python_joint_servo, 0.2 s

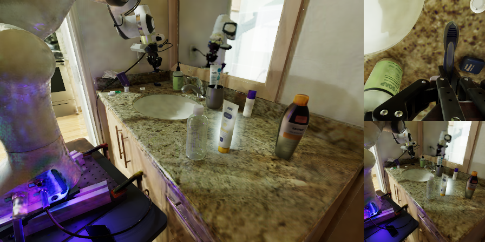R joints 14 42 22 -77 -27 127 44, 693 374 126, 24 1 -97, 2 100 1, 12. Camera -17 -506 327, 66 61 -45, 68 -73 2
arm.servo_j([0.246, 0.736, 0.385, -1.343, -0.473, 2.221, 0.770])
arm.gripper.move(0.012)

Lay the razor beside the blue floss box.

arm.servo_j([0.288, 0.817, 0.368, -1.195, -0.486, 2.152, 0.767])
arm.gripper.move(0.000)
